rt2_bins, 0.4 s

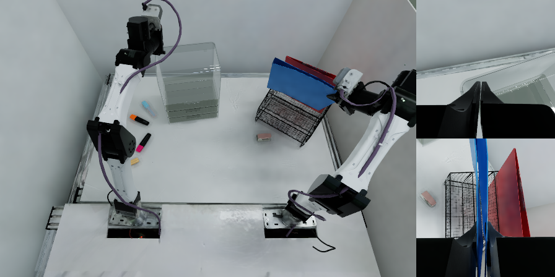R 299 -366 405, 75 52 -41, 66 -53 53, 5. L 578 201 372, 94 -17 -31, -18 -98 0, 0. Camera -166 17 965, 48 0 -88, 0 -100 0

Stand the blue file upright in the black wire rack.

0 133 115 117 136 125 122 255 129 127 127 128 129 128 255
